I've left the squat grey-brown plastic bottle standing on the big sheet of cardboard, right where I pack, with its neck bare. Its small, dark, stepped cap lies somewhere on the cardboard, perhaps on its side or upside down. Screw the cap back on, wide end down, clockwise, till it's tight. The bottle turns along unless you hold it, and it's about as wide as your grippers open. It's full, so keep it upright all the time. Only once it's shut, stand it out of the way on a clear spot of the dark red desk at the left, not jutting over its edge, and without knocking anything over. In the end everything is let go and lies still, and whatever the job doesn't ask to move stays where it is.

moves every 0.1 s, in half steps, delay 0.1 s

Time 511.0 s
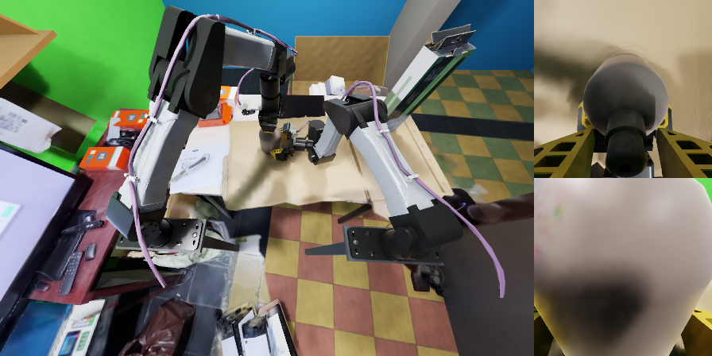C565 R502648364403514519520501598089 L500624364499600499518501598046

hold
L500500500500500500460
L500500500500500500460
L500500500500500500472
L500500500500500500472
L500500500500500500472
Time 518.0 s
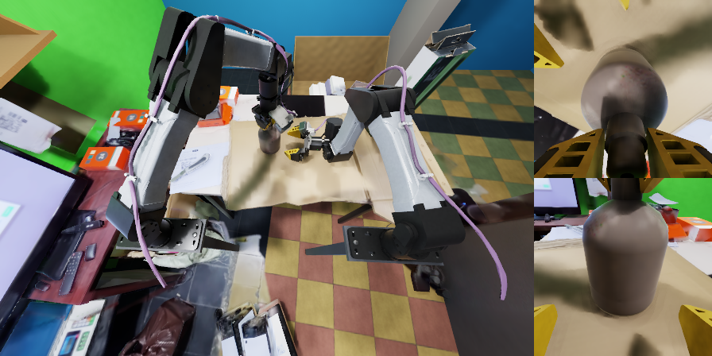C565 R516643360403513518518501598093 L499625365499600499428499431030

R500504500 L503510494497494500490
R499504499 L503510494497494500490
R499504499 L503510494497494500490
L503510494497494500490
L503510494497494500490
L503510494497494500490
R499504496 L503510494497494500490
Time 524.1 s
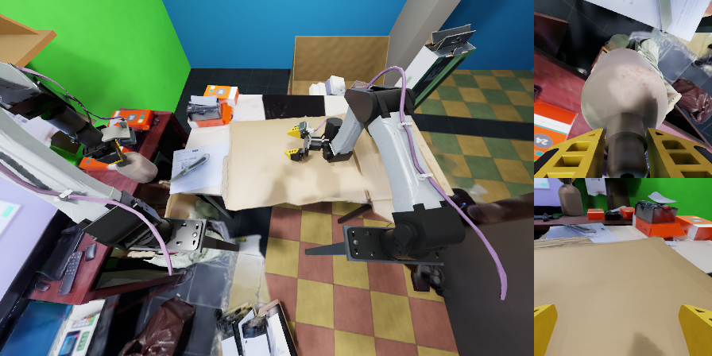C565 R516644361403514519519501598093 L367621330502600497546497411030

L422446489506478503490
L421442485506478503490
L421440485504480501490
L408442483504476501490
L427440485503480503490
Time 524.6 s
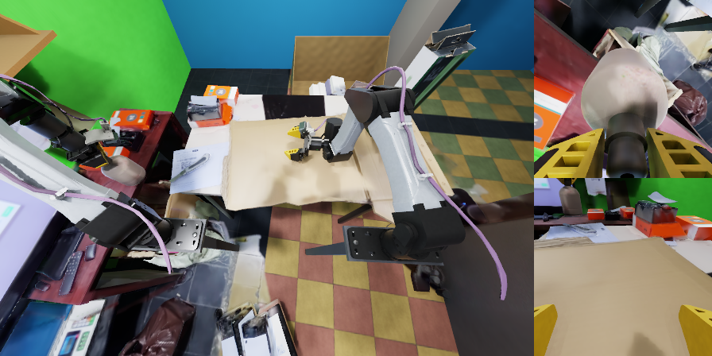C565 R516644361403514519519501598093 L353623328502600498557497418030

L428438481503480503490
L427438479503482500490
L417440478503480500490
L406442472503478503490
L404440468503478503490
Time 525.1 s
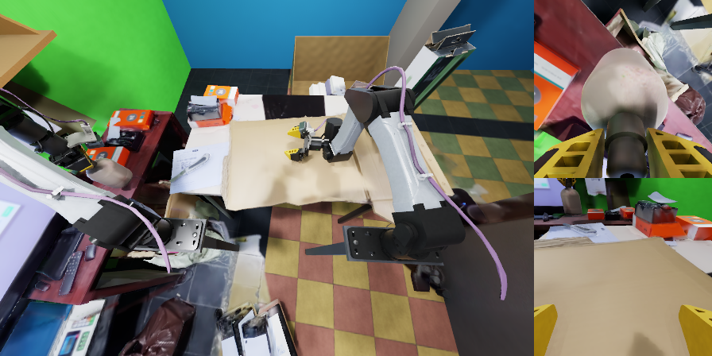C565 R516644361403514519519501598093 L338625325502600498565497424030

L427436474503482503490
L439442478501484501490
L449446479501486499490
L461454482501488499490
L469458483501490501490
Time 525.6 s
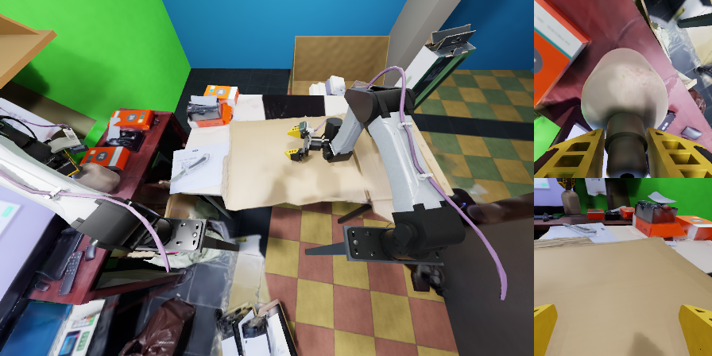C565 R516644361403514519519501598093 L325628323502600498570497429030

L482462479503490500490
L480464480503490503490
L480468483504490504490
L480474486506490506490
L483480486506492506490
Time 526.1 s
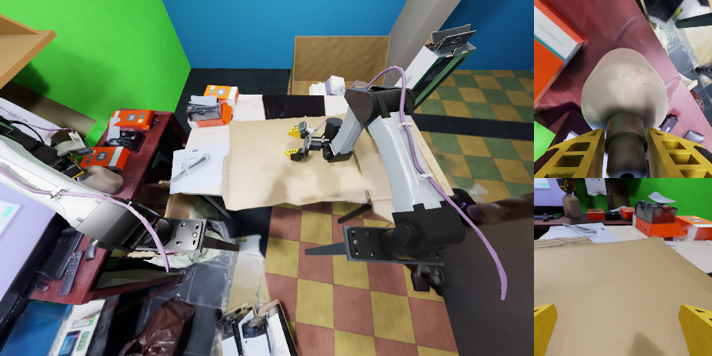C565 R516644361403514519519501598093 L325632322504600497570495429030

L486484486504492504490
L485482490506492506490
L483480494507494507490
L485488496507494507490
L486496497507494507490
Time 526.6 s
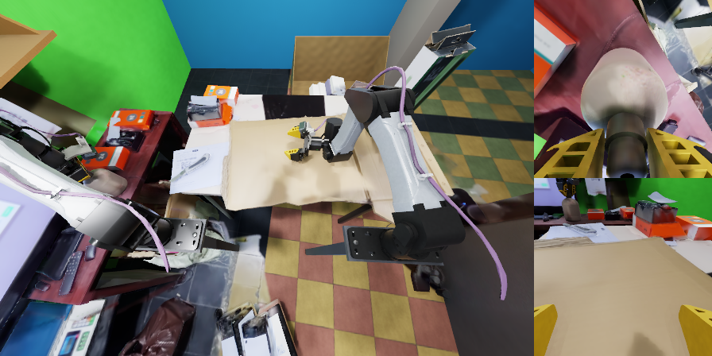C565 R516644361403514519519501598093 L327636321504600497571495429029

L487506498506494506490
L487514498504494504490
L487514498504494504490
L487514498504494504490
L487514498506494503490
L487514498506494503490
L487514498504494504535
L487514498504494504535
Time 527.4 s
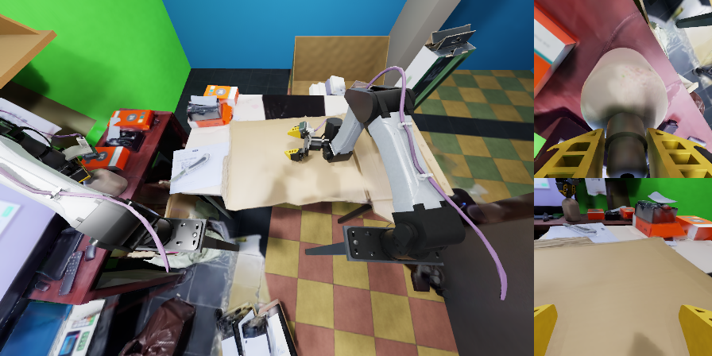C565 R516644361403514519519501598093 L327637321503600497571496429032

L487512498506494503528
L487488498506494503500
L484470501506494506500
L484472501504496504500
L484472501504496504500
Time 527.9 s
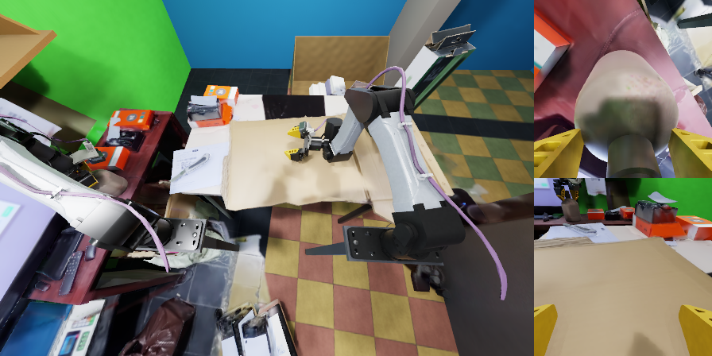C565 R516644361403514519519501598093 L327642321504600498571496430064

L486444503504496504500
L489416505504498504500
L490374507
L496342507
L500368506
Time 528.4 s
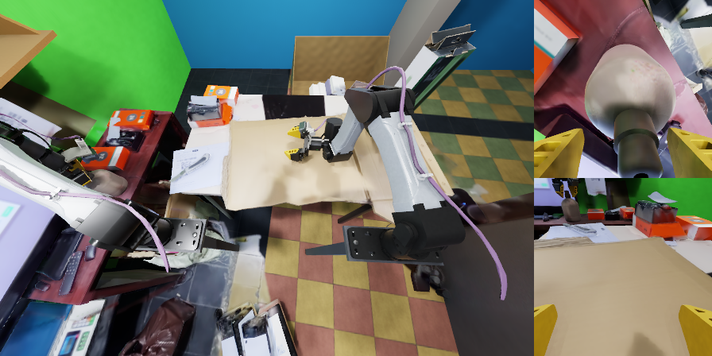C565 R516644361403514519519501598093 L326635320502600499572498431064

L499406504
L501444501
L504464501
L503466500
L503466500
